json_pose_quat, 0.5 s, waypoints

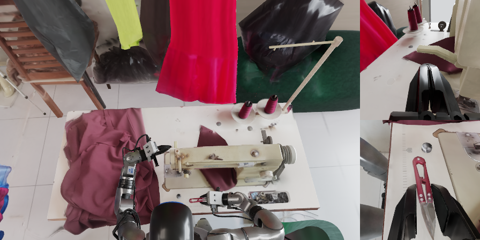R 167 -109 32, 9 84 -54, 100 -6 8, 18. L 378 28 135, 33 -93 -17, -94 -32 -9, 0. Camera 19 -19 1122, 44 -1 -90, -4 -100 -1
{"right": {"position": [0.167, -0.109, 0.032], "rotation": [0.304, -0.625, -0.616, -0.370], "gripper": 0.018}, "left": {"position": [0.378, 0.028, 0.135], "rotation": [0.345, 0.603, -0.469, 0.544], "gripper": 0.000}}

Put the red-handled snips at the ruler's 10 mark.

{"right": {"position": [0.154, -0.118, 0.024], "rotation": [0.301, -0.619, -0.620, -0.377], "gripper": 0.012}, "left": {"rotation": [0.351, 0.599, -0.471, 0.544]}}
